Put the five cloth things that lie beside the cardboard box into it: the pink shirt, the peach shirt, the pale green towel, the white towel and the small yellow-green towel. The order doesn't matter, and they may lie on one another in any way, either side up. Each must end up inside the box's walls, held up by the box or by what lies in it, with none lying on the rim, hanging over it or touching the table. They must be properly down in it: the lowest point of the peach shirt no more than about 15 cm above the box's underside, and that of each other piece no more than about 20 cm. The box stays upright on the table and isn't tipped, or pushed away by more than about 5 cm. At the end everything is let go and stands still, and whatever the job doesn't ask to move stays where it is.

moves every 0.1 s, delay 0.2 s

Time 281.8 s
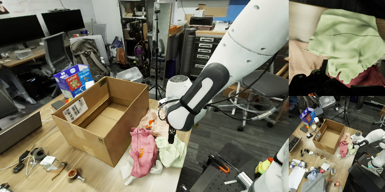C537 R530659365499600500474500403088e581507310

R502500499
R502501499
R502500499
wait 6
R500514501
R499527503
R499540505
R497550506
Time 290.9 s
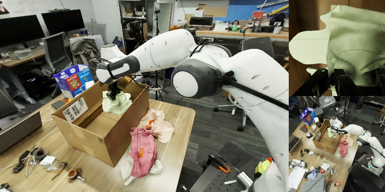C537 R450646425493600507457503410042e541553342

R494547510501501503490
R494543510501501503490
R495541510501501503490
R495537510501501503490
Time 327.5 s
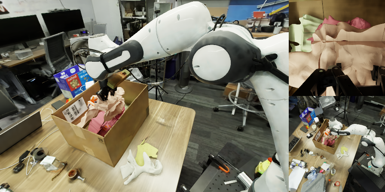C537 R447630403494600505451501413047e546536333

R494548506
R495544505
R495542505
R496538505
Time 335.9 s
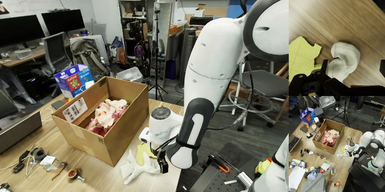C537 R512682340500600500528500404087e559518320

R492533504
R493523504500499500460
R494516504500499500460
R495511504501499500460
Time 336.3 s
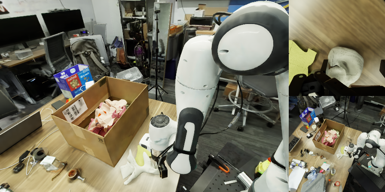C537 R511690339500600499528499404085e552524323

R496509504501499500460
R496508504501500499460
R496509503500500499460
R496508502500500499460
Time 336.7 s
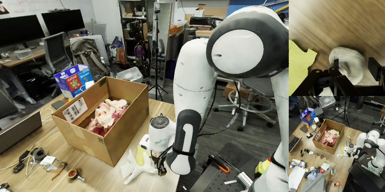C537 R511691340499600499528500404042e551525324

R498507501500500499462
R499507501500500499462
R500507500500500499462
R501507500
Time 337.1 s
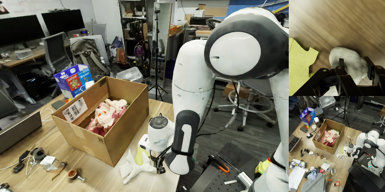C537 R510691340499600500528500404039e550526324

R501507500
R501507500
R501507500
R501495500
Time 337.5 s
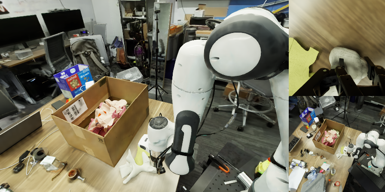C537 R510691341499600500528500404038e551525323

R501483500
R501456500
R502431499
R503409501499500499463
R508397502500499499463
R512394502501498498464
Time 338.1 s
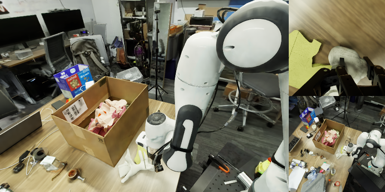C537 R506680341499600499527499404037e559519319

R513396500501498498490
R511400499
R507403499
R502405501
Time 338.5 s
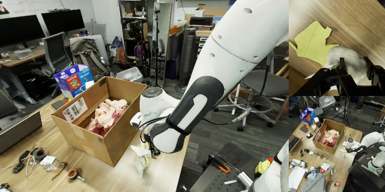C537 R504648344499600501526501403036e580507301

R496407502498497500490
R491408501498497500490
R489410501497497500490
R488411501496497500490
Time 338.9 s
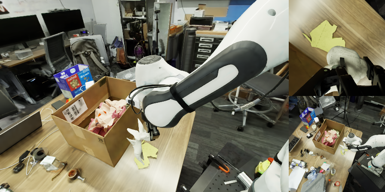C537 R502624347500600503526503403036e591504289

R487411501496497500490
R489423499495497501490
R490435497495497501490
R494460494495497500490
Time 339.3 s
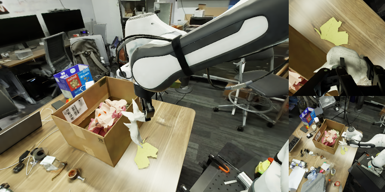C537 R498598350500600504525504403036e595504284

R497479491495496500490
R500493490495496500490
R501498489495496499490
R501499489495496499490
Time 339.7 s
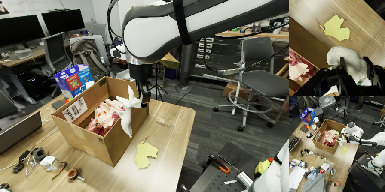C537 R497588351499600504525504403036e596504284

R500499490495496500490
R499498492496497500490
R499498495497498500490
R499498497
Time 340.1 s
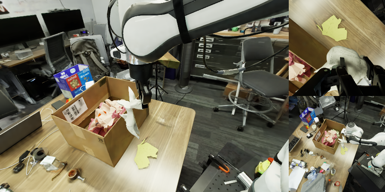C537 R497589349500600501528501404036e596504284

hold
hold
hold
hold
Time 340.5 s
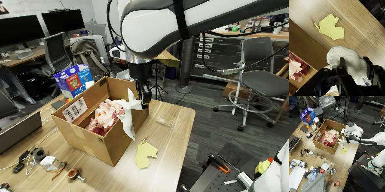C537 R497588348500600499529499404036e596504284

hold
hold
hold
hold
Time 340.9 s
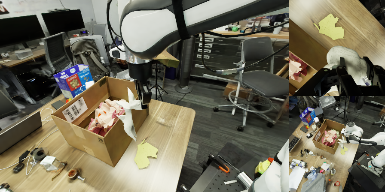C537 R497588348500600499529499404036e596504284

hold
hold
hold
hold
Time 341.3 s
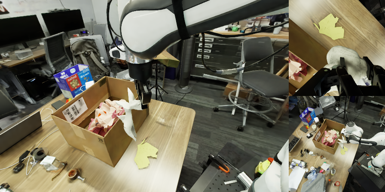C537 R497588348500600499529499404036e596504284

hold
R493489505501504502490
R485477509501508503490
R464468520501514505490
R446465528501519507490
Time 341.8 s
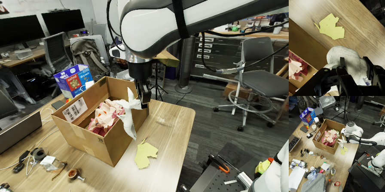C537 R496586350499600500527500404036e595504285

R431474536500522507490
R422484541499523507490
R417495546499523507490
R413502550501523507490
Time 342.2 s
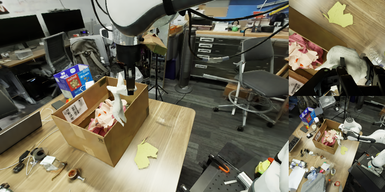C537 R480575357490600502508503400036e588504292

R411505551502524507490
R410505550502524507490
R409505548502524508490
R408506547503523508490
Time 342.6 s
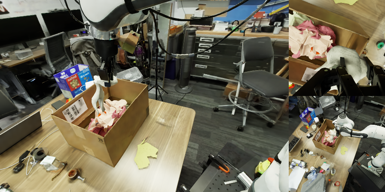C537 R458575370484599504485502401036e573509307

R411518545503522508490
R414531543503522507490
R428553536502516503490
R440569529500509498490
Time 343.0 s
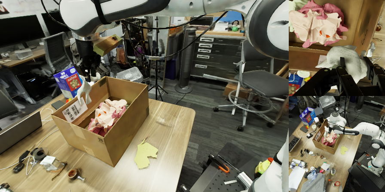C537 R436579382478597509464500407036e557520321

R457580519500505495490
R470585513499503493490
R480586507500502492490
R485584503500501492490
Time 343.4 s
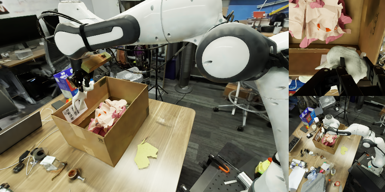C537 R424602389482598506457497410036e544536329

R490577500501501492490
R493572499501501493490
R499561496503501495490
R505553494504501497490
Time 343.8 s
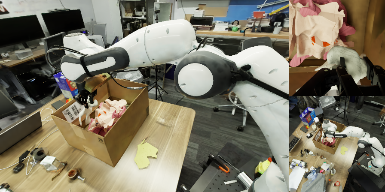C537 R424627389490600500457496410036e537547333

R509545492505501499490
R516542489505501498490
R523541487504500497490
R527539488504500496490
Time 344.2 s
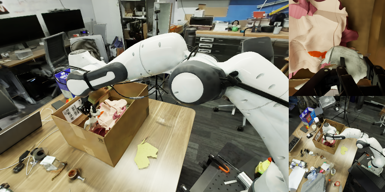C537 R423641388489599500456495410035e535552334

R527532490505500497490
R526526491505501497490
R525520494505501496523
R524517496504501495523
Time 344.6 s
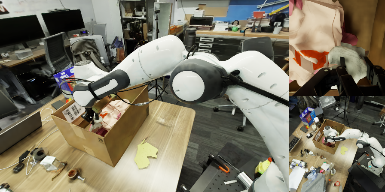C537 R425649385488599500457495410035e536550334

R522515498504500495523
R519514499504500496516
R514509499505500497507
R510505498505500498500
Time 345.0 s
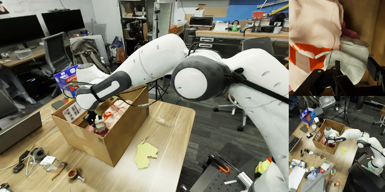C537 R429652385490600500456495410058e537549334

R510505496504500497500
R509505495502500497500
R506505496
R503504498
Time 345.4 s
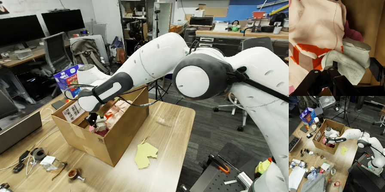C537 R430652385491600503456499410058e537547334

R501504500
R500503501
R499503502
R499502502
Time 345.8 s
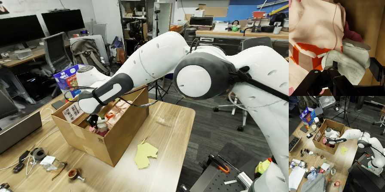C537 R432653384493600504456500410058e538546333

R499502501
R499502501
R499502501
R499502501
R499502501
R499502501
R500488501
R501474500
R503449498
R505428495498500499500
R510412492497500498500
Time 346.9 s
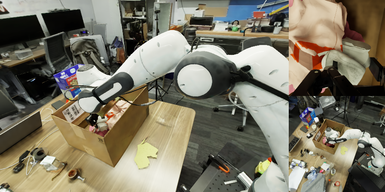C537 R432649385492600505456501410058e539543332

R514405488497500498500
R529413485495500499500
R542425481494500500500
R561449479494500500510
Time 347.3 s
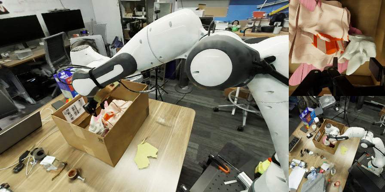C537 R438622386495600507454505411058e547531327

R574468477494498500510
R583483474494497500515
R584490473495496501506
R583493473496496502511
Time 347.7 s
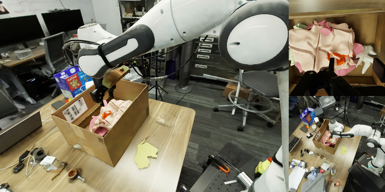C537 R457613385498600505451504413069e558520321

R582492474497496502506
R579498475497497503512
R576503477497497503508
R563522480498496504508
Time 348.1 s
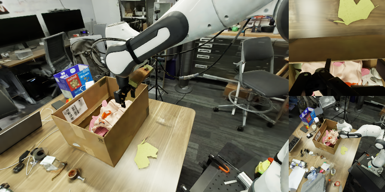C537 R484614381501600502451503413080e573510312

R550539483499496504500
R527557486499495504500
R509569490499495504500
R495574495499495504500
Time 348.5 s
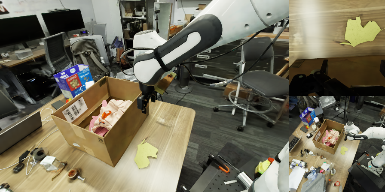C537 R505625377501600502450502413088e581506306

R486578500499496503500
R483581505499496502500
R481583509499496502500
R480573510500497502500
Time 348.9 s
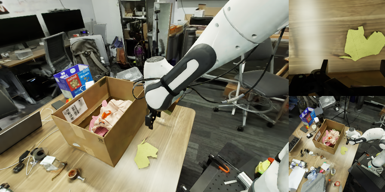C537 R509649373500600501452501413088e576509313

R479562510
R478538510
R476518511
R475503512
